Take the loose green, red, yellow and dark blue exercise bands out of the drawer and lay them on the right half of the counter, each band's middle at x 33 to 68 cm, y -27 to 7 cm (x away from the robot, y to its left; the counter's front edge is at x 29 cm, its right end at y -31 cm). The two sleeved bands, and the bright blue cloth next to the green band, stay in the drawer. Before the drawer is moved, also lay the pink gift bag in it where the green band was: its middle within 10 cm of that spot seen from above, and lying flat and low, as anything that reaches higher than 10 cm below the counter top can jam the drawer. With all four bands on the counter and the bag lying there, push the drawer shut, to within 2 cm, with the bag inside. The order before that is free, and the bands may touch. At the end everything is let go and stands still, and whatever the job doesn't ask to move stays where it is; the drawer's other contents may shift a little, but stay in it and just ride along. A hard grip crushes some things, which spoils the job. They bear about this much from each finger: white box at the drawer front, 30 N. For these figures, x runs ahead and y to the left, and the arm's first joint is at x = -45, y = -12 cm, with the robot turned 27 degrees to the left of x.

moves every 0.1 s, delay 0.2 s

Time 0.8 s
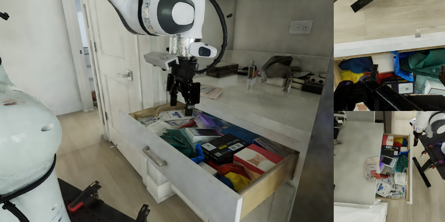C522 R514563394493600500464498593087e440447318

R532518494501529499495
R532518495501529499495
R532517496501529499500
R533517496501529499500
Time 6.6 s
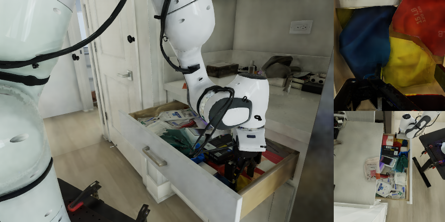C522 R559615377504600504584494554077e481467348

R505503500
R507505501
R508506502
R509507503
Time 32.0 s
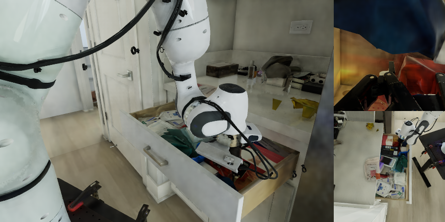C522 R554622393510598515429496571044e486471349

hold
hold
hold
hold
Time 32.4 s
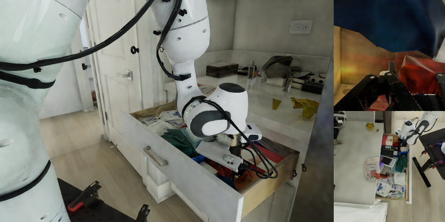C522 R554622394510598515429496571043e485471349

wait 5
R500490496
R501480493
R502467492
R504457491
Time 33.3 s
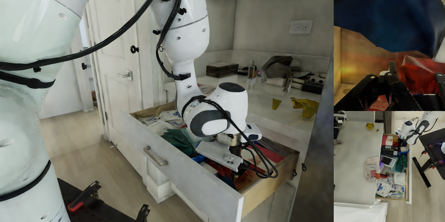C522 R553621393509598515429496571042e483469348

R504441492
R503430493
R502422495
R502418497
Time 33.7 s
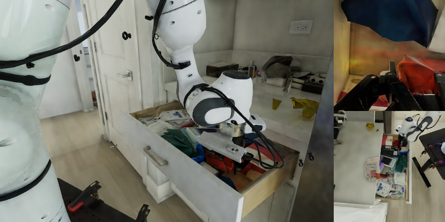C522 R554609392509598516429495570042e477463344

R503419500
R505422503
R508425506498502499490
R512426509498502498490
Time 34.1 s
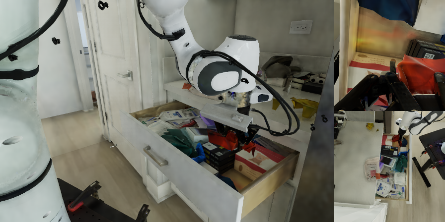C522 R554585393508598517428494569042e465455337

R513448506498503498490
R513470501498503498490
R512490496497503499490
R511500495496502499490
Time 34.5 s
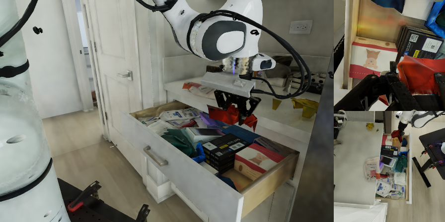C522 R555567397509598519428493569042e457451332

R512501495496502498490
R512501497497502498490
R512500498498502498490
R510501500
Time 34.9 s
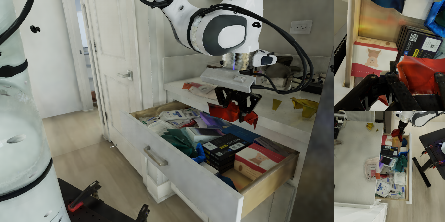C522 R555566396509598517429495570042e457450332

R507501500
R504501501
R502501501
hold
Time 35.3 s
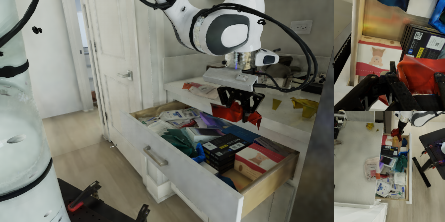C522 R557567396510598515430496571042e458451332

hold
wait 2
R512486513500503500490
R524473527500506501490
R534462539500508502490
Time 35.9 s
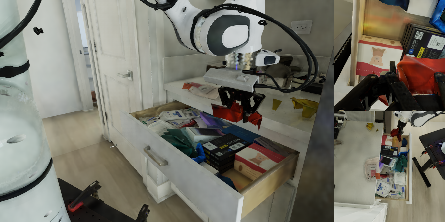C522 R558566396511598515430496572042e459451333

R538458547500509503490
R541461550499510504490
R544465551499510504490
R544476547500508501490
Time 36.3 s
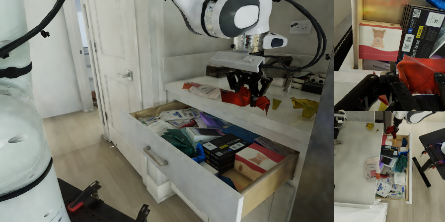C522 R568553407512598516437495578041e463454337

R544486543502505498490
R542494538503503496490
R541500535503502494490
R542501535504501492490
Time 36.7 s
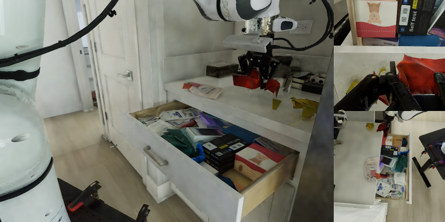C522 R581546419515597517443495582041e471459344

R544502536505500490490
R532503528504500493490
R533503527504500492490
R535502529505500491490
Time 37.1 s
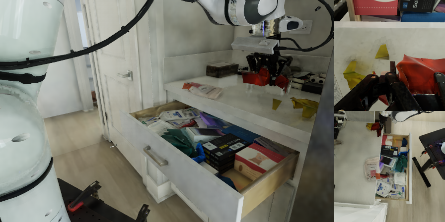C522 R592546427523595521443496582041e477465349

R540501532506500490490
R530501526504500493490
R532502527504500493490
R535502529505500491490
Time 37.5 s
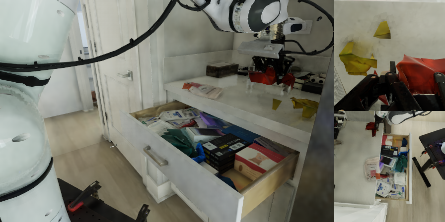C522 R601547433531592525443497582041e482470353

R541501533506500490490
R532502526504500492490
R534503528505500492490
R537502529505500491490
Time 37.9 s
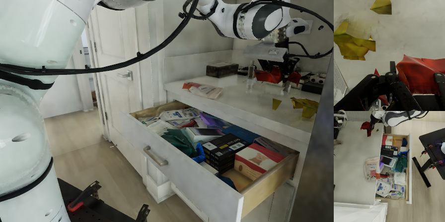C522 R610547440538588529443498582041e486476356

R543501532506500489490
R534501525505500492490
R536508525505500492490
R538512524505501491490
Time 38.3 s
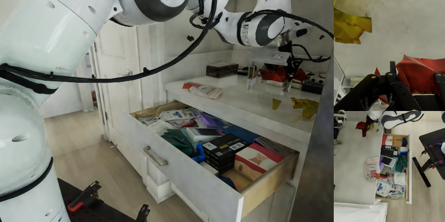C522 R619548447545583532443499582041e491485360

R535512522505501491490
R528520516504500493490
R519524510502500496490
R514524505501500497490
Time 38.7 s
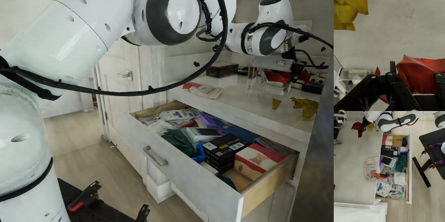C522 R627552451551579535444500583041e496495363

R510515503
R508512502
R506510502
R505509501
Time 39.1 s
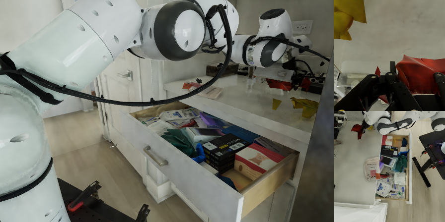C522 R629559452552578535444500583041e498501364

R505510501
R504509501
R504509501
R504509501
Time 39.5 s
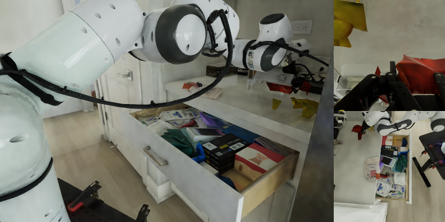C522 R630562451552578535444500583041e498503365

R503508501
R503506502
R502503502
R502501502501499499534
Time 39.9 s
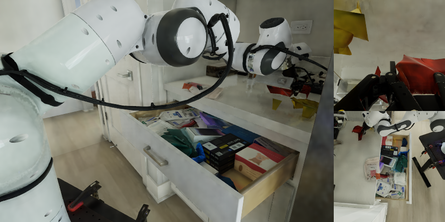C522 R630565451552578535445500583041e499504365

R502500502501499499534
R502500502501499499534
R502500503501499499527
R501500502501499499518
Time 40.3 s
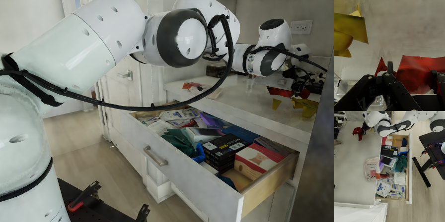C522 R631565451553578535445500583057e499504365

R501501502501499500509
R500501502
hold
hold
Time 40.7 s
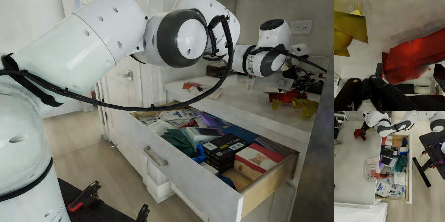C522 R631565451553577535445500583075e499504365

hold
hold
hold
hold
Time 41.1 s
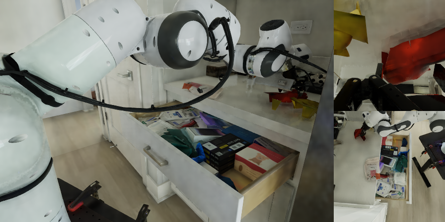C522 R631565452553577536444500583075e499505365

hold
hold
hold
hold
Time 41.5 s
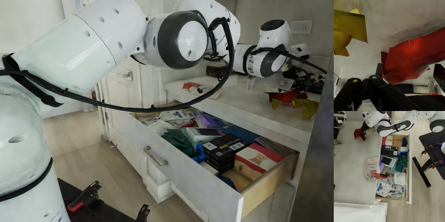C522 R631565452553577536444500583075e499504365

R489480494
R478460487
R467441481
R456430475
R459448477
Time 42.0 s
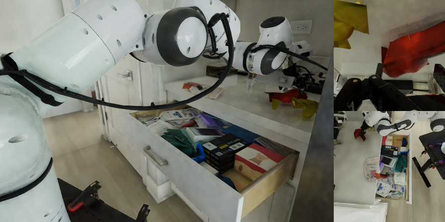C522 R630555451554575537444499583075e496497363

R454469469497506505500
R451489462495512509500
R459502465495512509500
R457505461495516510492
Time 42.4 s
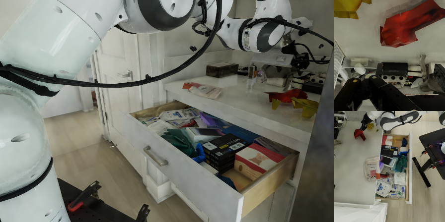C522 R622542448554576536445499584075e490484360

R456506455494520512492
R463506459495518510495
R461504457495520510496
R458504454495522511500
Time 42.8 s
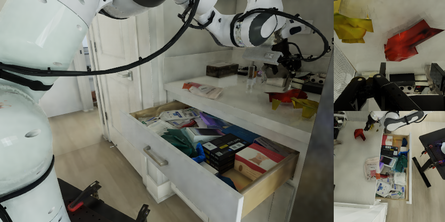C522 R614544441551582527457497590067e483476360

R464503459495519509500
R461503457495520510500
R459503454495522510500
R466503459496519508500
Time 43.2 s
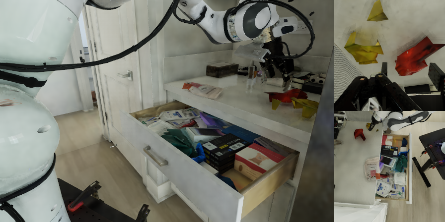C522 R606545434546587516473497596063e478471359

R463502458496520509492
R459503455495522510492
R466502460495519508494
R463502458495520508500
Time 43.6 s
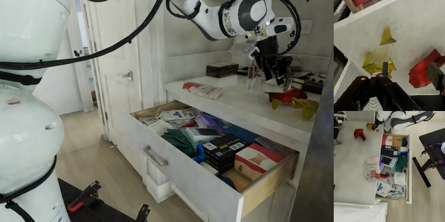C522 R596547426539592505492498600055e473467358

R460503455495523509500
R466502460496519508500
R464502458496520508492
R461502455495522509492
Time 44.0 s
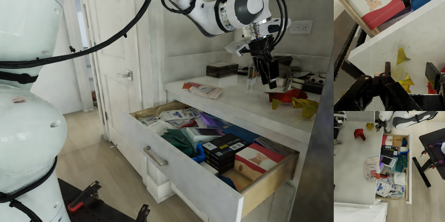C522 R589548420531595497506501600055e470464357

R467502460495519507494
R465505459495521508500
R463510457494523509500
R469509463495519507500
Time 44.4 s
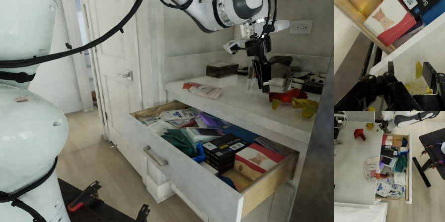C522 R581550412520597489524506597046e468462355

R469515463496518507490
R468521463496519507490
R466525463496520508493
R465529463496521508495
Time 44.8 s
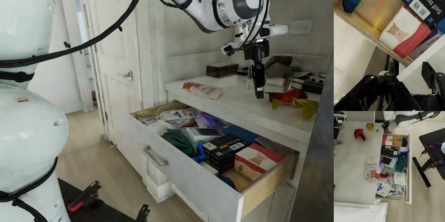C522 R576554405512598483536511593036e468462354

R465532464497521509494
R466532466497521508494
R467534466497521509494
R468536466496522509494
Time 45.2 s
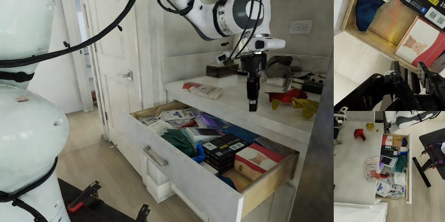C522 R568563398501598480549517585031e468462354

R470536466496521509500
R471537466495522509494
R471536466495522508494
R473533468495521508500
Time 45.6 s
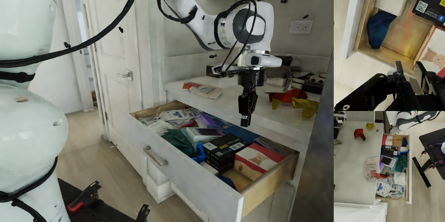C522 R560575390487597478562525574021e470463355

R478524473496516506500
R480519476497515505494
R481516478497514505494
R481514479497513504500
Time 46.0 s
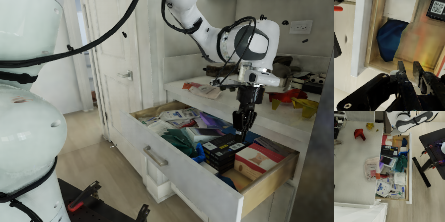C522 R556583386479595478568530567017e472465356

R482513480496512504500
R484511481496511504500
R485509483497510503500
R486507484497510503500
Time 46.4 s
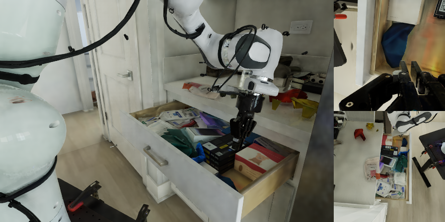C522 R553588383475594478572533561012e473466356

R486506484497510503500
R487506484497510503500
R487505484497509502500
R488503485497508502500
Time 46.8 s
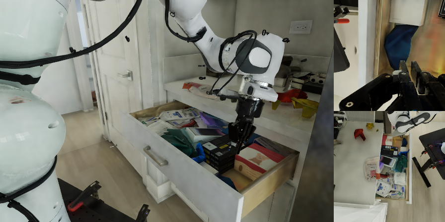C522 R552590382472594479573535558012e474467357

R489501487497507501500
R490500488497506501500
R491499488498506501500
R491499488498506501500
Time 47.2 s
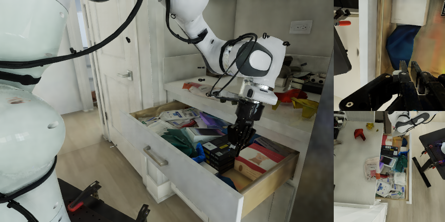C522 R551591381471593479574536557012e474467357

R491499488498506501500
R492499490498505501500
R493497493499503501500
R495496497
R496495500
